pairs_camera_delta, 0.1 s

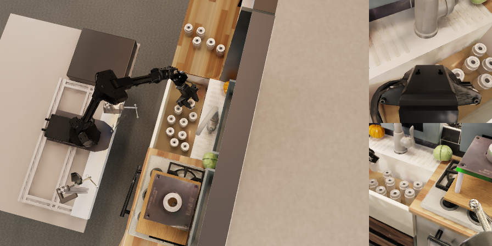R 27 -78 1263, 44 62 65, -69 70 -20, 29. Camera 1241, 0 -21 -98

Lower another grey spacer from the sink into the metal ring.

position x=-17 y=+40 z=-64 rotation rx=+0.6 ry=+1.3 rz=+0.3 grip=-29
